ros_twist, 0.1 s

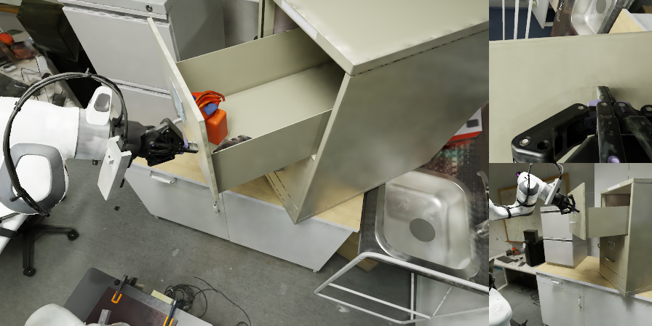R 461 -197 609, 54 -66 -52, -31 42 -85, 0. Camera 168 -448 1099, 51 22 -83, 39 -92 -1

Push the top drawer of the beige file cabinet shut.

twist: {linear: {x: 0.085, y: -0.080, z: 0.000}, angular: {x: -0.02, y: -0.07, z: 0.01}}
gripper: {position: 0.000}
